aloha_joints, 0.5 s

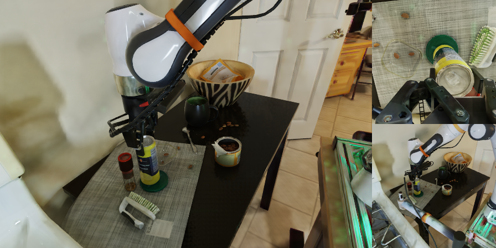R joints 22 25 -6 -108 5 132 8, 605 180 141, -2 1 -100, -8 100 2, 58. Camera 281 588 537, 37 -75 -54, -91 -41 -4
[0.385, 0.431, -0.110, -1.881, 0.080, 2.312, 0.134, 0.66]

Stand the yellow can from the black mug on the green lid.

[0.394, 0.401, -0.116, -1.897, 0.052, 2.309, 0.149, 0.40]
